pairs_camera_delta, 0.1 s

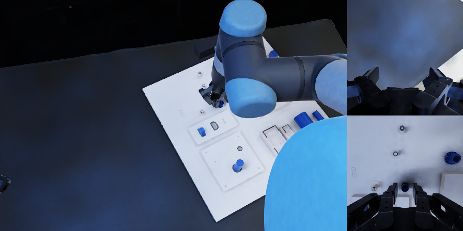R 120 -41 807, 0 43 90, 89 -42 20, 28. L -275 76 456, 1 44 90, 86 45 -23, 85. Camera 748, 0 -44 -90

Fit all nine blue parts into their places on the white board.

R: position x=+0 y=+3 z=+4 rotation rx=-0.2 ry=+0.0 rz=+0.0 grip=+1
